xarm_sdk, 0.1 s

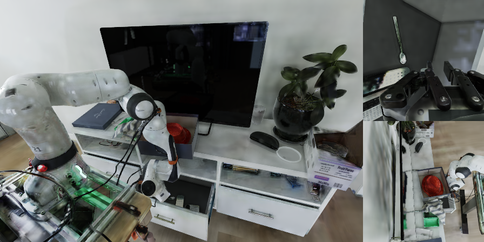R 365 -114 234, 57 29 -76, 70 31 64, 28. Camera -185 -631 1190, 72 43 -55, 48 -88 -7
arm.set_servo_cartesian([364.5, -113.6, 234.2, 139.9, -1.5, 115.3])
arm.set_gripper_position(269)

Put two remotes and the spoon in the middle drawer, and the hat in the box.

arm.set_servo_cartesian([348.9, -126.7, 249.4, 144.2, -1.8, 113.2])
arm.set_gripper_position(272)
